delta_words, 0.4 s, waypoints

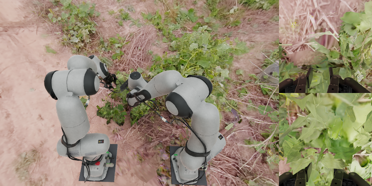R -28 1117 589, -5 100 6, 62 -2 79, 46. L -190 1107 702, 36 93 -3, 50 -16 85, 37. Camera 1277, 2 87 50, 100 -2 0

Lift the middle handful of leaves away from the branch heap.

R right 2 up 19 near 9 tipnear 1 tipleft 1 close 1 L up 5 near 8 tipnear 1 tipleft 1 open 1
